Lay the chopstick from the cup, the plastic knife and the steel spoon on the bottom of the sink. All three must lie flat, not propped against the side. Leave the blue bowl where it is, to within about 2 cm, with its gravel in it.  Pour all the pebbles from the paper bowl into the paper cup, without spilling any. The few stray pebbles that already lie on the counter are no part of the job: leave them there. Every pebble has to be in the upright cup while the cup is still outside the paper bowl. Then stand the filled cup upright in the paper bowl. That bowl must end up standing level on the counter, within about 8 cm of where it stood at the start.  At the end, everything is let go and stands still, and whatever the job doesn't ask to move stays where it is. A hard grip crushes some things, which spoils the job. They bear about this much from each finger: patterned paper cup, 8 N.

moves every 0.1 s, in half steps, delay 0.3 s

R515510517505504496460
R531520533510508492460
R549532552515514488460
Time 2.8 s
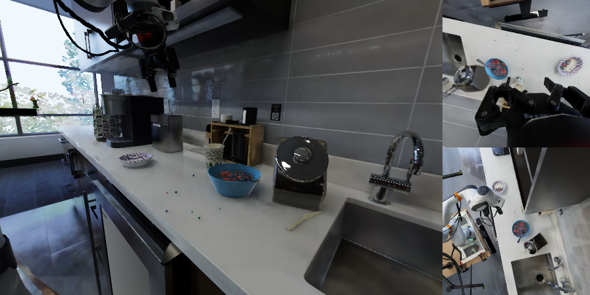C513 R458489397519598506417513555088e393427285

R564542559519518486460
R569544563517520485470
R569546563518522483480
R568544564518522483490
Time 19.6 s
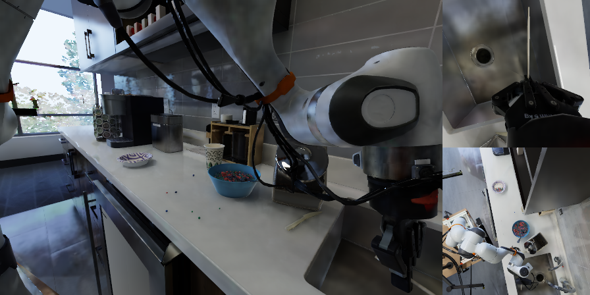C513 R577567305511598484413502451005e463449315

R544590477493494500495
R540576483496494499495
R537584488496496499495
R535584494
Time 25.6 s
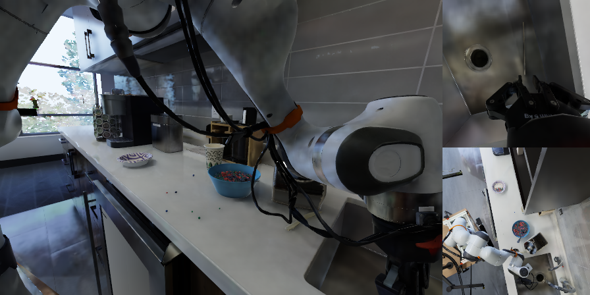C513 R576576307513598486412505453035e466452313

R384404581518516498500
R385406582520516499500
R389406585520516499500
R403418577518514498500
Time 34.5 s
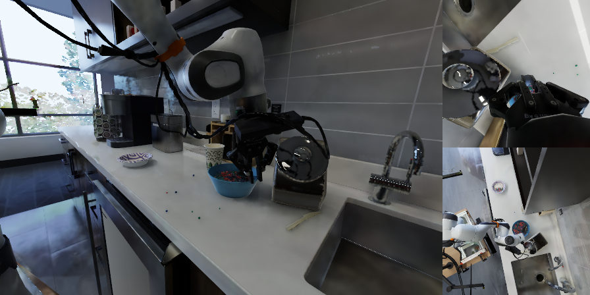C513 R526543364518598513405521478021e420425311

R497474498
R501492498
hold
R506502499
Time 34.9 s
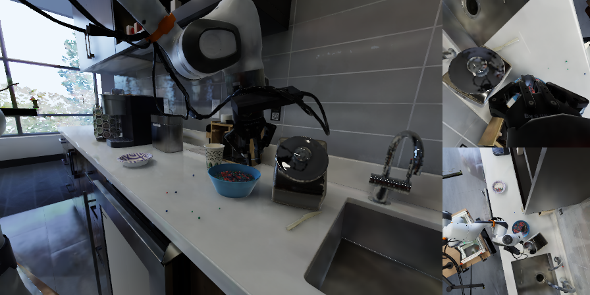C513 R525533364519597514405522478021e414424308

R507500500
R509502501
R507502500
R504504501
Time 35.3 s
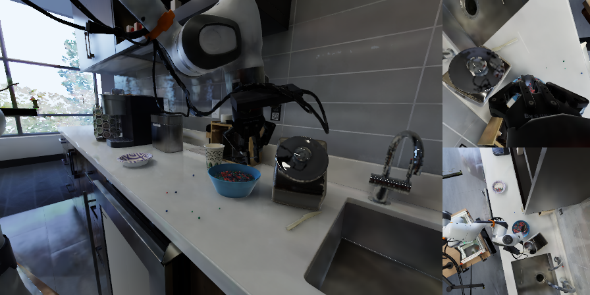C513 R524532364517598513405520478021e414424308

hold
hold
hold
hold
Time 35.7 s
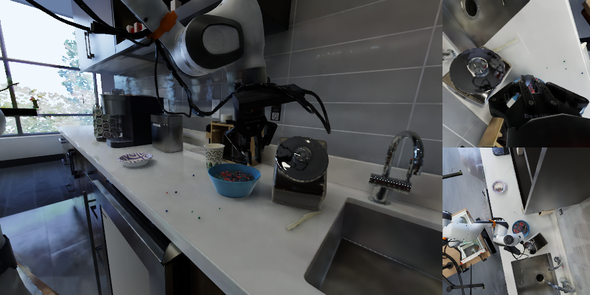C513 R525533364517598512404519478021e415424308

hold
R500472500503504499490
R501446498507508500490
R507402493513514499490
R512368486517518499490
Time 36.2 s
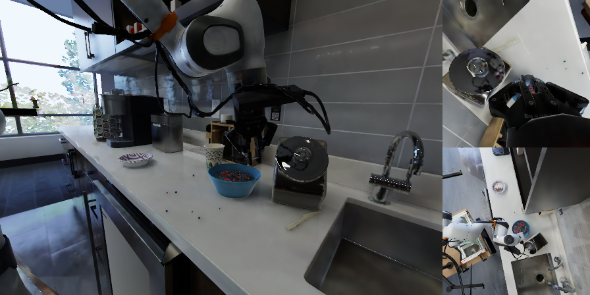C513 R525533364517598512404519479021e414424308

R526354472522520500490
R541354460524522499490
R554392452523520501490
R561430447521516502490
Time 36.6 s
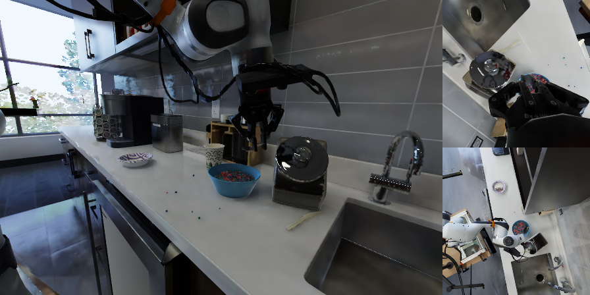C513 R529517362519597515403521488021e412424306

R566458448518514502490
R552480465513506502490
R558496467512504501490
R566504465513504502490
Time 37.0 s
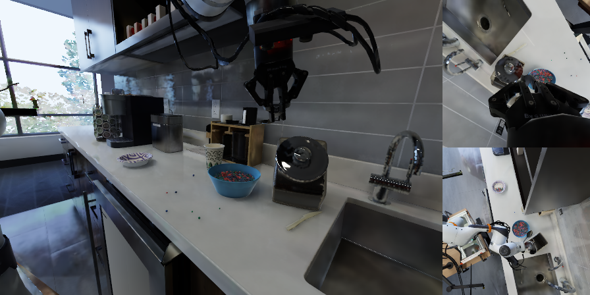C513 R537502353522595522403523502021e410424303

R578508455514506500490
R566506462512504501490
R571512461513506499490
R575518463513506499490
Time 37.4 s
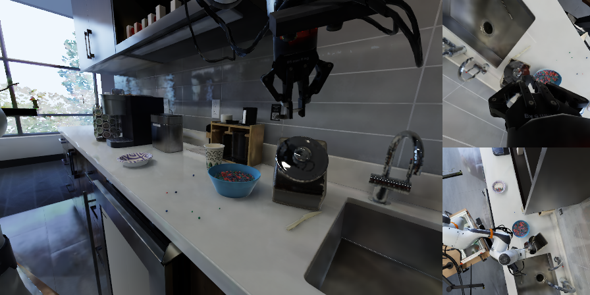C513 R545501347523594526403522508021e414424303

R583522459514508497490
R571520465512504496490
R575526463512504496490
R581532465513506494490
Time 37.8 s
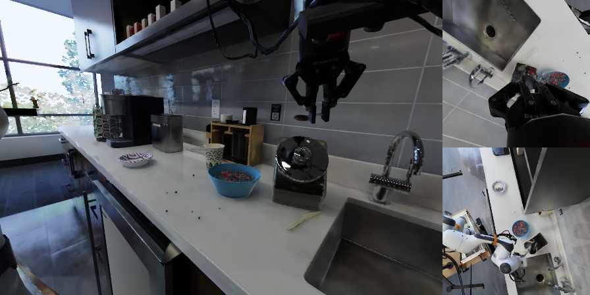C513 R554503340524593529403520515021e421425305

R589538460513508494490
R576532469509504494490
R576540469506502494490
R579546471504498493490
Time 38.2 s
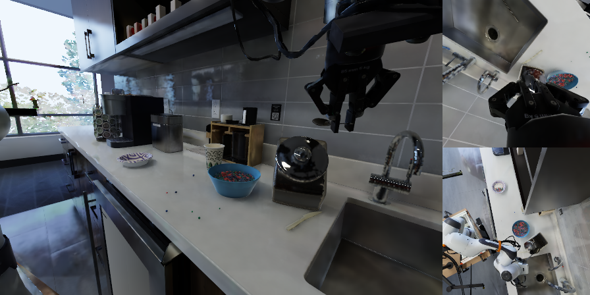C513 R563508334525591533404518521021e429427307

R586552468504498493490
R574546472503498492490
R575552473503498492490
R576558476503496492490
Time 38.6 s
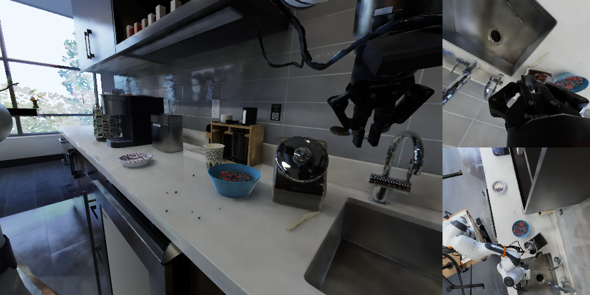C513 R571514330525591534404518523021e438430309

R580566474503496492490
R569554476503498492490
R569560479503498492490
R570566482504498493490
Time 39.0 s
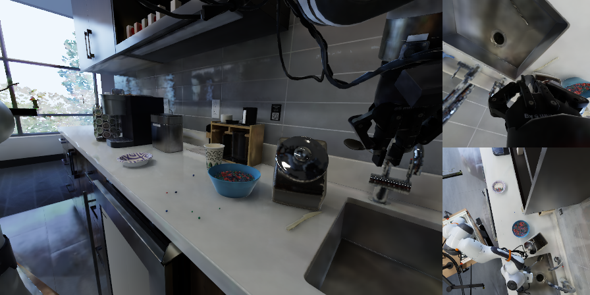C513 R579522327525591534404518523021e446435311

R573574481504498493490
R563562484504498493490
R562568483503498492490
R560572485504498491490
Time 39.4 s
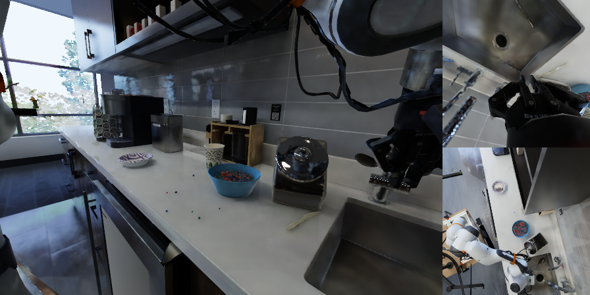C513 R585530325525591533404518523021e454440312

R560580485506498492490
R550566485506498492490
R549572484506498492490
R549576484506498492490
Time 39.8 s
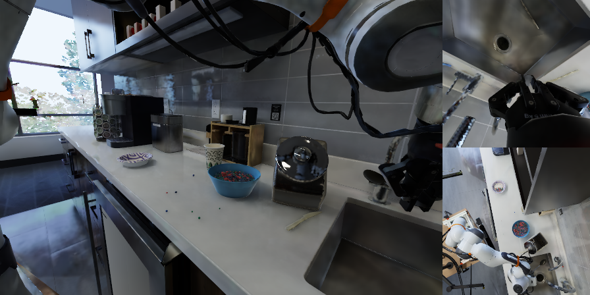C513 R591540323524591533404518522021e461447313

R549586484506498492490
R543570485506500492490
R540576486506500492490
R539580488506500492490
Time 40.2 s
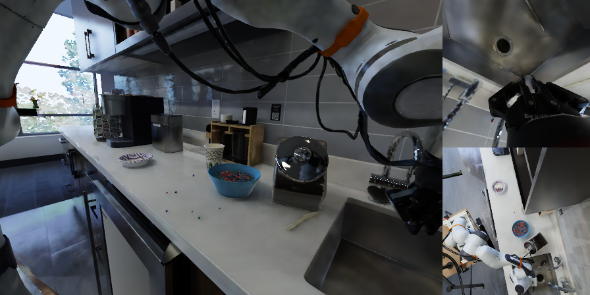C513 R596553322524591533404517522021e468454312

R539588488506500492490
R535572487504500491490
R533576486504500491490
R532580488506500492490
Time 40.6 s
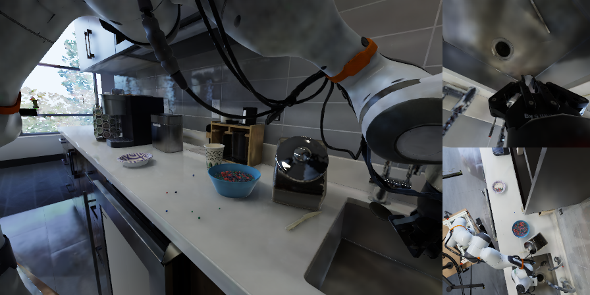C513 R598563321524591533404517522021e473460312

R529588488506500492490
R528574487506500492490
R526578486506500492490
R525578488506500492490
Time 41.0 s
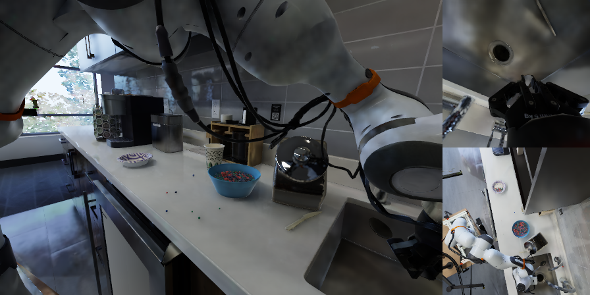C513 R601576321524591533404517522021e478468312

R525578488506500492490
R522564488506500492490
R522556488507500490490
R522548488507502490490
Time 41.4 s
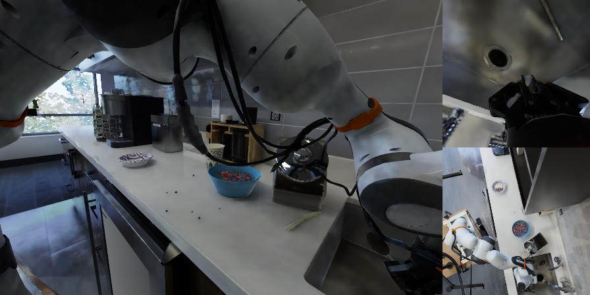C513 R601588321523591533404517521021e481475311

R519540489507502490490
R518534488506502492490
R518530488506502492490
R518524488506502492490
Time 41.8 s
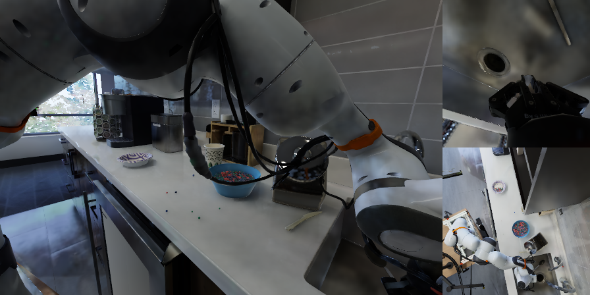C513 R602596321524591534404517521021e483481311

R518522488506502492490
R515522488506502492490
R515524488504502491490
R515520488504500491490
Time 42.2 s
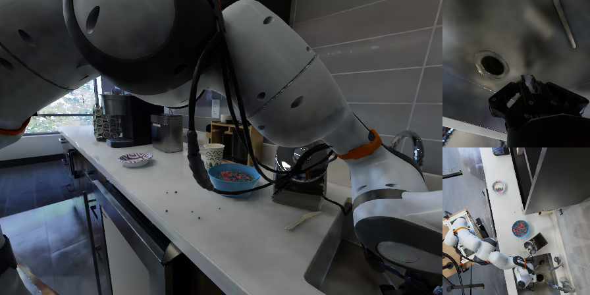C513 R602599321524591534404517521021e484484310

R513516487506500492515
R513510487506502492515
R514506486506502492515
R513504487506502492508
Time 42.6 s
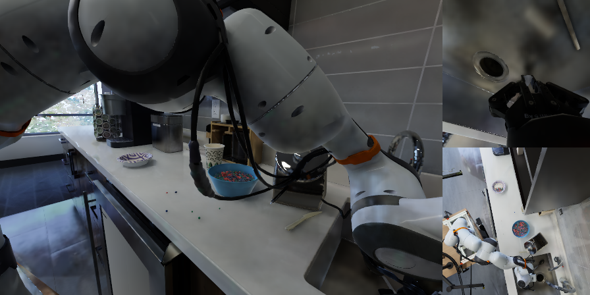C513 R602602321524591533404518521021e484485310

R512506486506502492500
R508506488504502493500
R504506491
R502504497
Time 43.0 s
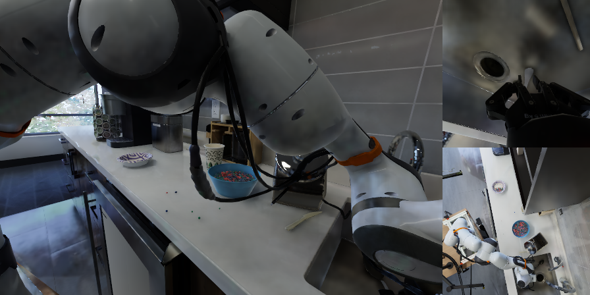C513 R603602320526590534404519522036e485486309

hold
R499500504
hold
hold
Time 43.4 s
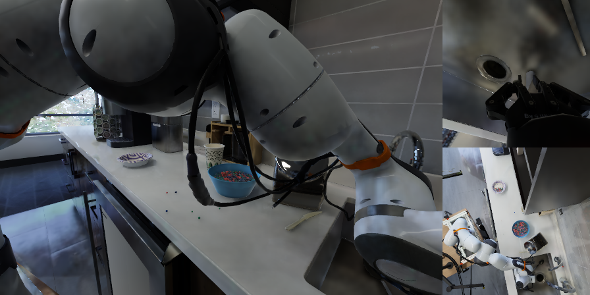C513 R604602319528589536405521523036e485487308

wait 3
R498476499
R498450499
R496406499497510505492
R491368499495520511492
R467346507494530520494
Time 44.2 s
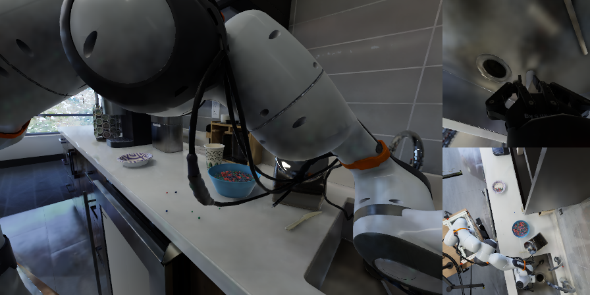C513 R604602319528589536405521523036e485486308

R439338512495536526500
R405350521494540527500
R378366525493542529500
R387412514495532526500
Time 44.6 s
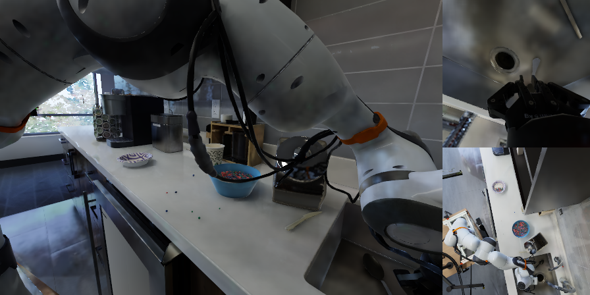C513 R608583321531590531408520532028e481476312

R383438514496528524500
R381458510497528522500
R376462509496530521500
R397468506496524517500
